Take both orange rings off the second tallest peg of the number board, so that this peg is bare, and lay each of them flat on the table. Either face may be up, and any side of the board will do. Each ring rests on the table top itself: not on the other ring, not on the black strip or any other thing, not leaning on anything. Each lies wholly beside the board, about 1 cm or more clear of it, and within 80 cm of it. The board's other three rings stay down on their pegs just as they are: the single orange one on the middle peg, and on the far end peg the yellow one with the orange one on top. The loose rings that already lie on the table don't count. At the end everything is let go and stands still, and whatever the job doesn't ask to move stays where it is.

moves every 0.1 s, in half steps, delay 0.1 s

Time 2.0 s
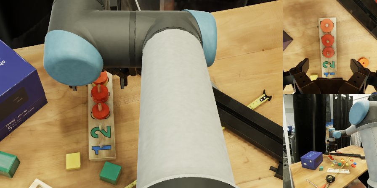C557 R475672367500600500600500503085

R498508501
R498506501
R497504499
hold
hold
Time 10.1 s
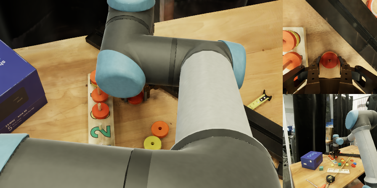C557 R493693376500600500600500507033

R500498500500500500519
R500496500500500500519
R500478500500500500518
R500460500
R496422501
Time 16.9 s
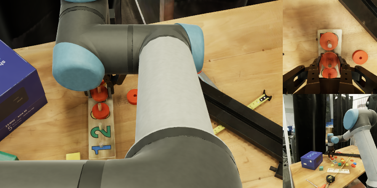C557 R474687376500600500600500507033

R500422500
R500424500
R500440500
R500456500
R500470500
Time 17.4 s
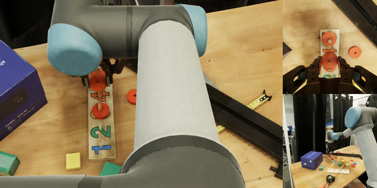C557 R474678376500600499600500507033

R500480500
R500486500
R498492501
R499498503
hold
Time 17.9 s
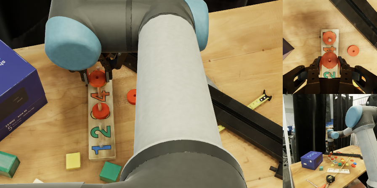C557 R474674375500600500600500507033

R500504500
R500506500
R500506500
R500506500
R500506500
R499506498
R499504498
R499504498
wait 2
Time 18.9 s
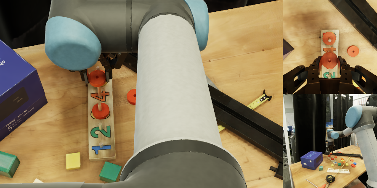C557 R474675376500600500600500507033

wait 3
R487500516
R474500529
R451498554
R432498576
R415500593
R405504603
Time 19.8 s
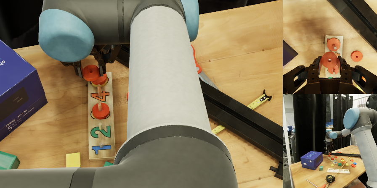C557 R469675381500600500600500507033

R413532594
R423560581
R446580556
R466592536
R480580520
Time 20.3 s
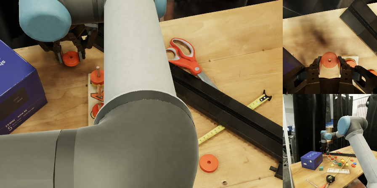C557 R458681394500600500600500507033

R489566510
R494550506
R494542502
R496528501
R496518499
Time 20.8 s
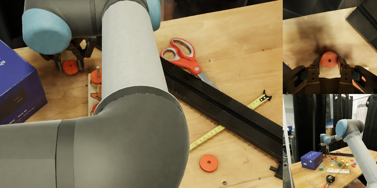C557 R456691396500600500600500507033

R497510499
R497506499
hold
hold
hold
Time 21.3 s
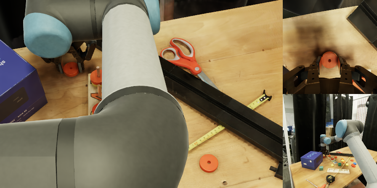C557 R456693396500600500600500507033

hold
R498500501500500500519
R500498500500500500519
R500498500500500500519
R500498500500500500519
R500478500500500500518
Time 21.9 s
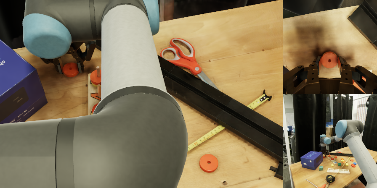C557 R456693396500600500600500507043

R500458500
R502414499
R501374497
R516354475
R531344450
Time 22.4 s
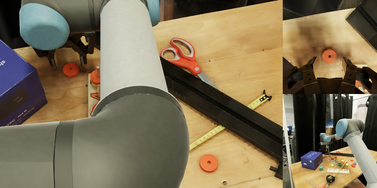C557 R456686395500600499600500507053

R545362424502500499533
R558382407502500499533
R554412410500500500533
R550436420500500500533
R537460444500500500521
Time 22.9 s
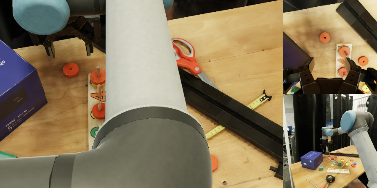C557 R461667385500600500600500507072

R525474463500500500506
R516484479
R511490490
R509492495
R508492497
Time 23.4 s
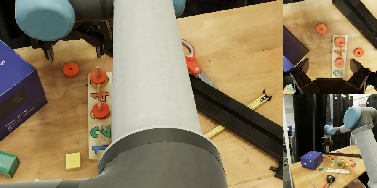C557 R464664380500600500600500507085

R506494500
R504494501
R503496501
hold
hold
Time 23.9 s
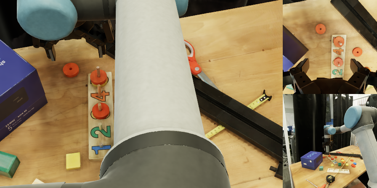C557 R465663379500600500600500507085

hold
hold
hold
hold
hold
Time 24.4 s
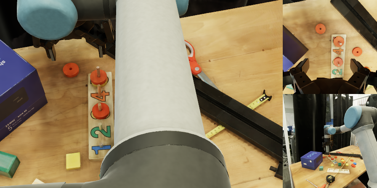C557 R465663379500600500600500507085

hold
hold
hold
hold
R499504498
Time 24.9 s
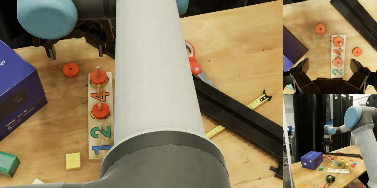C557 R465663380500600500600500507085

done
